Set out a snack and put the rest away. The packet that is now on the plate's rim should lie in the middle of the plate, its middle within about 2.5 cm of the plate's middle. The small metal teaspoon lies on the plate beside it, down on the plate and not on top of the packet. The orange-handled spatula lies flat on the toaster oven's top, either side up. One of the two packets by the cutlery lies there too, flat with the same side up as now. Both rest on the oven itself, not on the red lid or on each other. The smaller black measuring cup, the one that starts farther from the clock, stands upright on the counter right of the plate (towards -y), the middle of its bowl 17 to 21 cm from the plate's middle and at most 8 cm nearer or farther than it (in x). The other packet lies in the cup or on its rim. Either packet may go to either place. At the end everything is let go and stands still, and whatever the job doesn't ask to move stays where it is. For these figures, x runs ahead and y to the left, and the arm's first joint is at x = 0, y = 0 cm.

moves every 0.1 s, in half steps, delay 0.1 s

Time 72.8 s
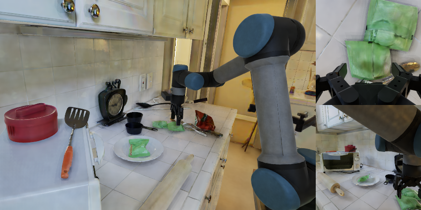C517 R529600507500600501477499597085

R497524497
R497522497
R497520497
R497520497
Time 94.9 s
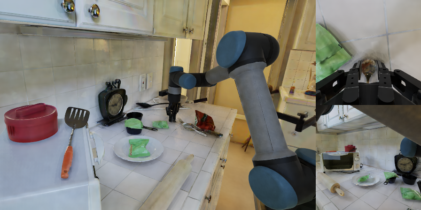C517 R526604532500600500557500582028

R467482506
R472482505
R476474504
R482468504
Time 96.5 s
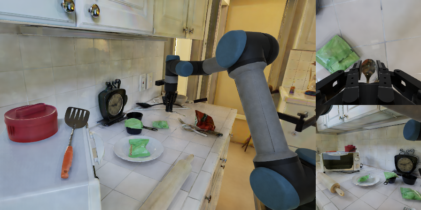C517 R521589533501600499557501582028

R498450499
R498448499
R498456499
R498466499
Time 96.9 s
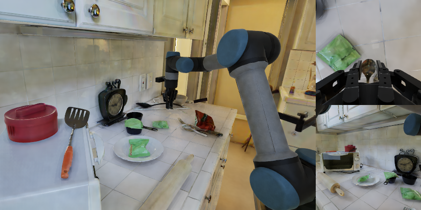C517 R521584533501600499557501582028

R499476498
R499482498
R499488498
R499492498
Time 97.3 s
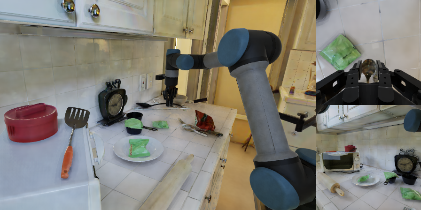C517 R521581533500600499557500582028

hold
hold
hold
R500506500
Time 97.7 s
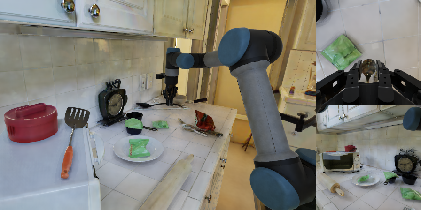C517 R520580533500600500557500582028

R500506500
R500506500
R500506500
R500506500
R500506500
R500506500
R482506481500494500490
R432506430500478500490
R365506355500454500490
R303504268500428500490
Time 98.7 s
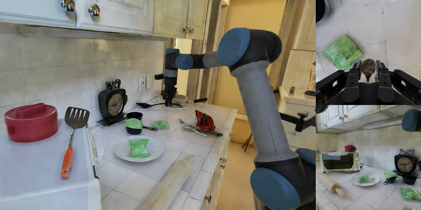C517 R516582529500600499553500585028

R329498294502436501490
R373496340502452501490
R362496296502442501490
R348498238502428501490
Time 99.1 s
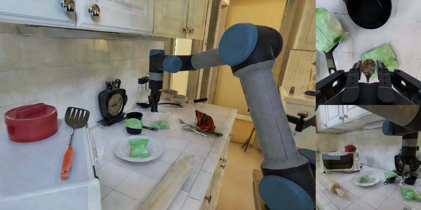C517 R496583505500600499530500595028

R372496272502436501490
R370498232500428500490
R411496303500446500490
R421496297500446500490
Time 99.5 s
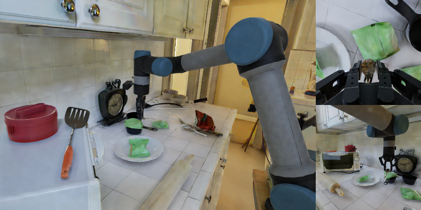C517 R479583475501600499502501600028

R442496329501456502490
R458494375501468502490
R476494419501478502490
R487492455501488502490
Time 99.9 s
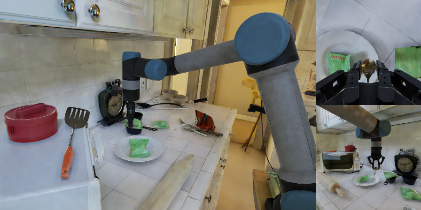C517 R473584457501600500486500599028

R495492478500494500490
R498492491
R499492496
R500492500
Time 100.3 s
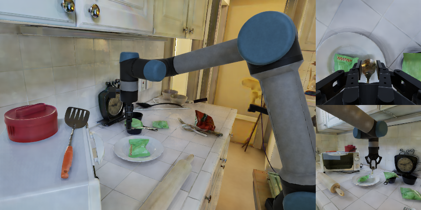C517 R472584454501600499483501599028

R499492502
R499492502
R499494502
R499496502
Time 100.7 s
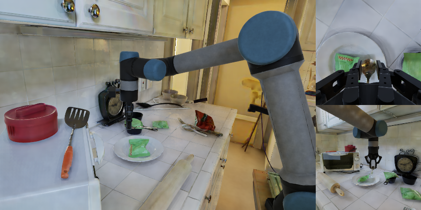C517 R472583454501600499483501599028

hold
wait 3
R499514502
R499526502
R499536502
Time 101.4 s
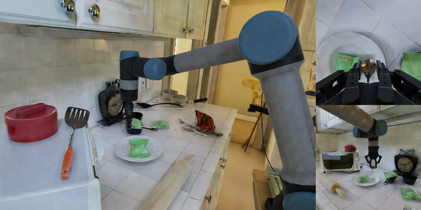C517 R472583454500600500483500599028

R501548502
R502554501
R504558501
R504560501
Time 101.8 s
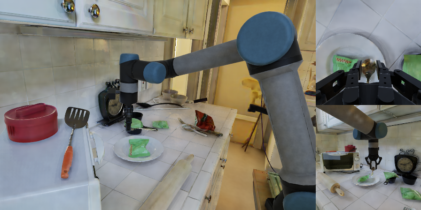C517 R472587454500600500483500599028

R504562501
R504552501
R504548499
R504544499
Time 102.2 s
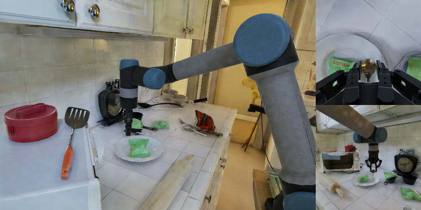C517 R471592454500600500483500599028

R504540499
R504540499
R504536499
R504534499
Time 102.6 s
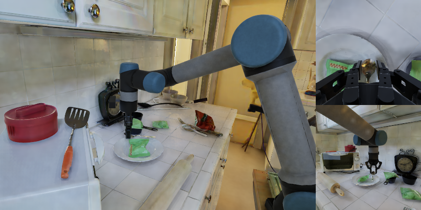C517 R471595454500600500483500599028

R504530499
R504528499
R504524499
R504520499
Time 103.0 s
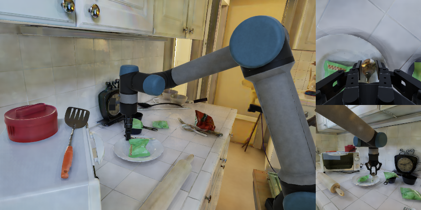C517 R471597454500600500483500599028

R504518499500500500514
R504516499500500500509
R504514499500500500509
R504510499500500500509
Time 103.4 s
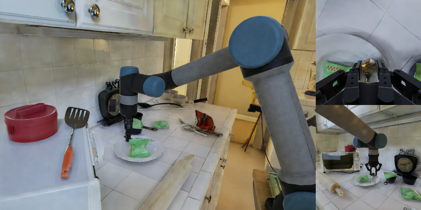C517 R472599454500600500483500599030

R502506501498500499507
hold
hold
hold
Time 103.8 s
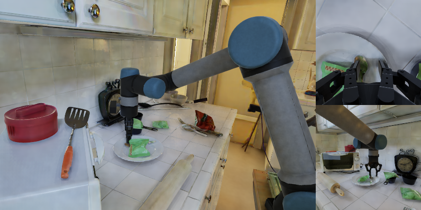C517 R472600454500600500483500599037

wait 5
R498484499
R498472499
R498460499
R498450499
R498452501
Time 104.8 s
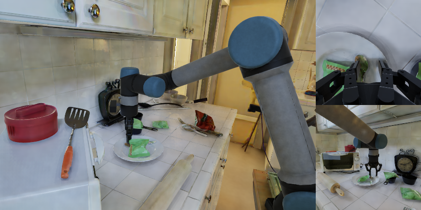C517 R472598454501600499483501599037

R498448501502500501510
R496444501502500501510
R496440501502500501510
R496436501501500502529
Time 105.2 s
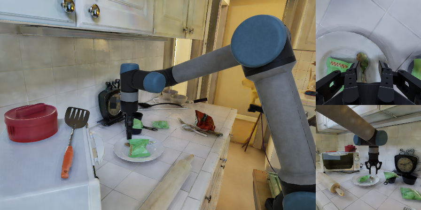C517 R473594454501600499483501599044

R496434501501500502522
R496440501501500502520
R496440501501500502539
R496440501501500502527
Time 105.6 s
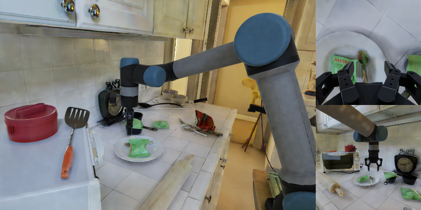C517 R473588454501600499483501599066

R496444501501500502519
R496454501501500502519
R496464501501500502507
R496472501
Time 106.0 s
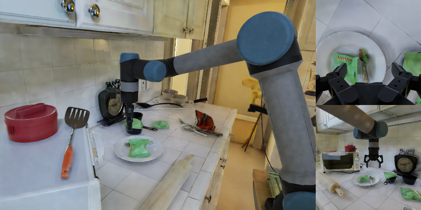C517 R473584454501600499483501599085

R496478501
R496482499
R498488499
R498494499
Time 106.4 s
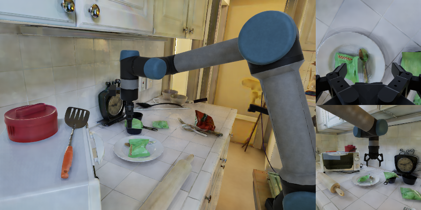C517 R472581454500600499483501599085

hold
hold
R501504498
R501504498
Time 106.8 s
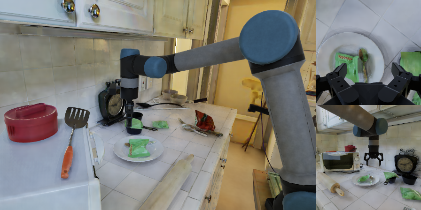C517 R472581454500600500483500599085

R501504498
R501504498
R501504498
R501504498
R500504500
R500504500
R501504502500502500500
R505506512502510501500
R511506528504520501500
R519508546508534502500
R528508565509550504500
R538508584513564506500
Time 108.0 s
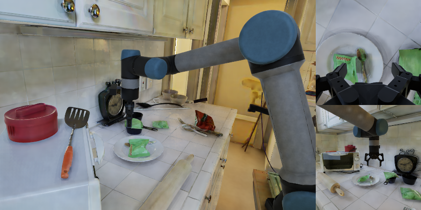C517 R473582457499600501492498600085

R546506599514576508500
R555506612516588510500
R565504623517596513500
R572504629519604515500
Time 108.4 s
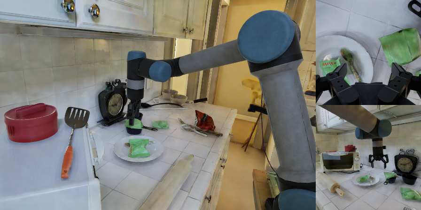C517 R478583469498600508524493597085

R579502633520608518500
R585500632520612520500
R590500629521612522500
R593498624521610524500
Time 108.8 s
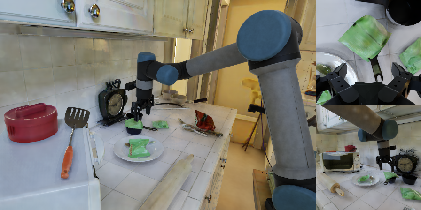C517 R487584484496598517564489576085

R595498618519606524500
R593496609519600524500
R589494600517592523500
R582494588515584521500
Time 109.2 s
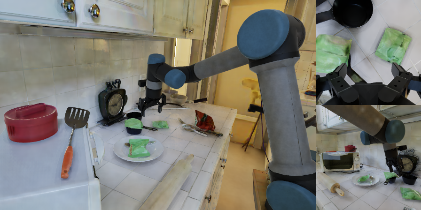C517 R498585498496596527591492541085

R574494573513572520500
R561494560512558516500
R546494543509542513500
R532494529506528508500
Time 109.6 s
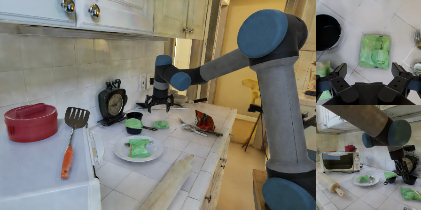C517 R506585506498595532599498513085

R520494518503516505500
R511494511501508502500
R509494506
R505494505
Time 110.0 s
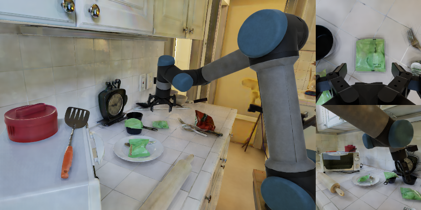C517 R508584507498594533600500507085

R505494503
R503496503
R503496503
hold
hold
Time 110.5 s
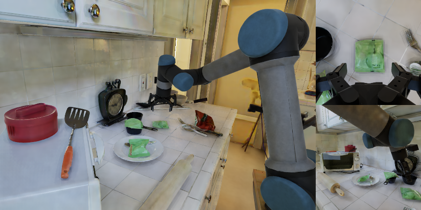C517 R508584508498594534600500506085

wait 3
R498514501
R497526503
R497536505
R497546505
R498544506
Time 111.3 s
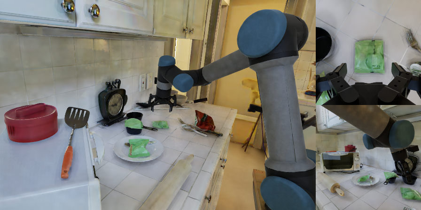C517 R508586509498594534600500506085

R498546508
R499548510
R499550510
R499550510
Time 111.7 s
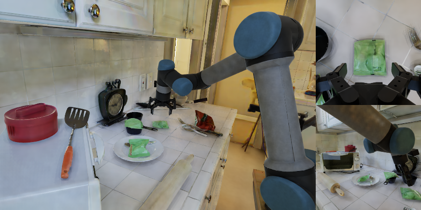C517 R508590510498594534600500506085

R499548510
R499546510
R498542508
R498540508
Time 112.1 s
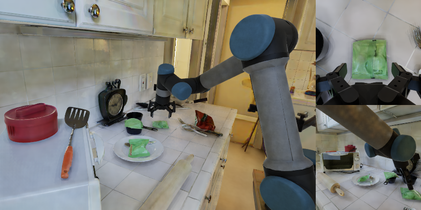C517 R508595511498594534600500506085

R498536506
R498534506
R500532506
R501526504
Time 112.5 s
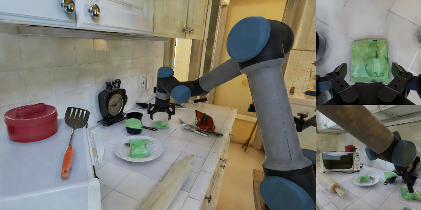C517 R508598511498594534600500506085

R501524504
R501522504
R499522504
R499522504
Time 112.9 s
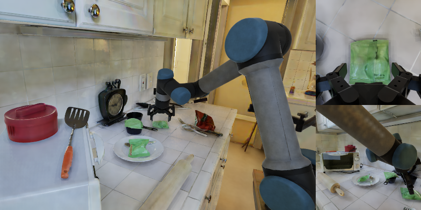C517 R508600512498594534600500506085

R499520504
R499520504
R499518504
R499518504
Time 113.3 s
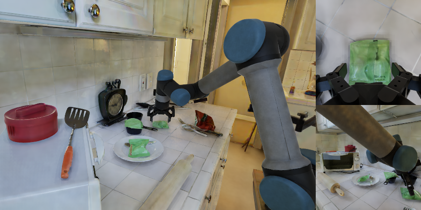C517 R508602512498594534600500506085

R501516504
R499514504
R499514504
R499514502
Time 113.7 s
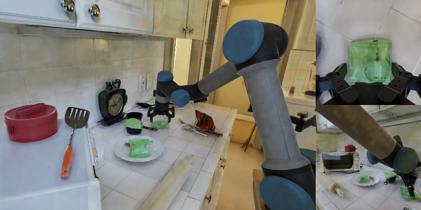C517 R508603513498594534600500506085

R499514504
R499514504
R499514504
R499514504
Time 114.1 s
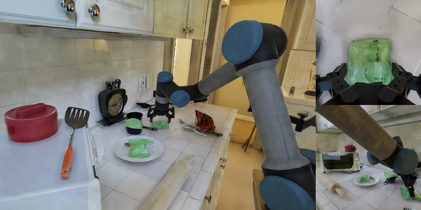C517 R508604513498594534600500506085

R499514504
R499514504
R499512504
R499510502
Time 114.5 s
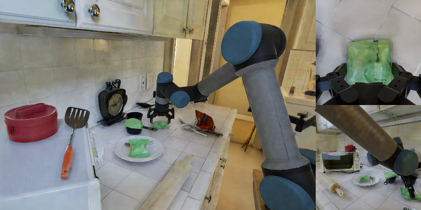C517 R508605513498594534600500506085

R499508502
R499508502
R499506502
R499506502
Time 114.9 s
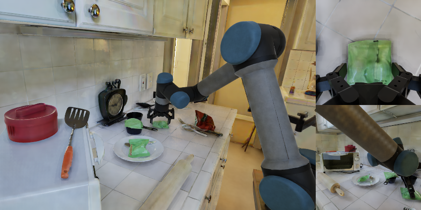C517 R508605513498594534600500506085

hold
hold
hold
hold
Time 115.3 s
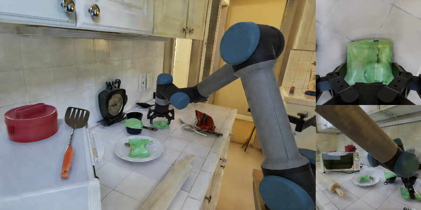C517 R508606514498594534600500506085

R500496500
R500496500
R500496500
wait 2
R500496500502500501460
R500494500502500501460
R500494500500500500460
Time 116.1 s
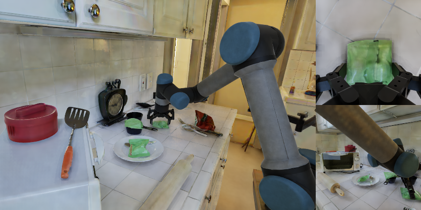C517 R508606514498594534600500506085

R500494500
R501496498500500500460
R501498498500500500460
R501498498500500500460
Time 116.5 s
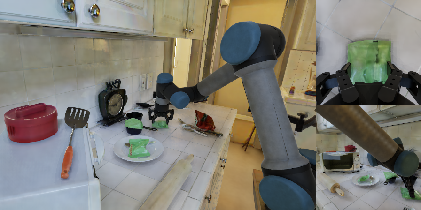C517 R508605514498594534600500506062

R501500498500500500460
R501488498
R501478498
R502466499
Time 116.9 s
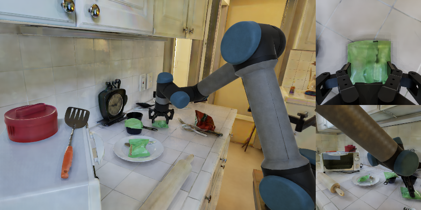C517 R508604514498594534600500506062

R502458499
R500460500
R507460498
R512462495
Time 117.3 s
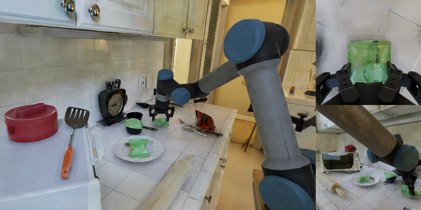C517 R508600513498594534600500506062

R519460492
R523460490
R526462488
R528462487
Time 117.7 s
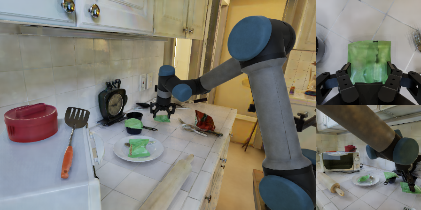C517 R510595512498594534600500506062

R529464485
R529464485
R531466483
R531468483
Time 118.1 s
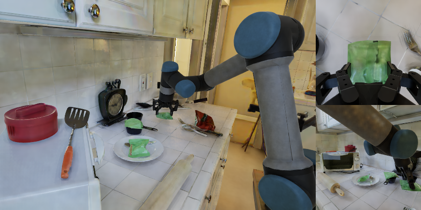C517 R513590511498594534600500506062

R531472483
R524480488
R517488490
R510496494
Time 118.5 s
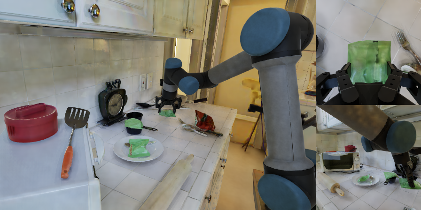C517 R516586509498594535600500506062

R505500495
R503502497
R502504499
R502504499
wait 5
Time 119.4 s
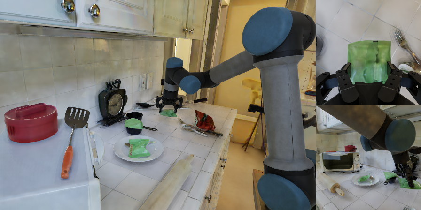C517 R517586509498594534600500506062

R490496489
R463488461500496500490
R424472414499490498490
R380454352499482498490
R341434288499474498490
R366442318501478498490
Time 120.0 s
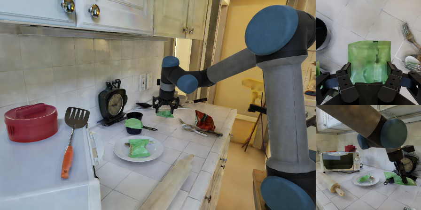C517 R508583497497594533599499511062

R354428269501472498490
R393444325502480499490
R383428269502474499490
R413442320502480499490
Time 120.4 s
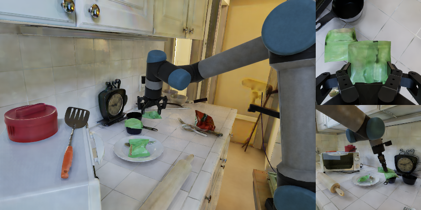C517 R492577473495595532598498521062

R405426256502474499490
R431440308502480499490
R431426246502472499490
R451440303502478499490
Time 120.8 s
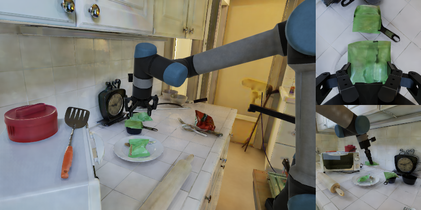C517 R482570447493594532595497530062

R455426246504472499490
R471440304504478499490
R482428255504474499490
R498420226506470500490
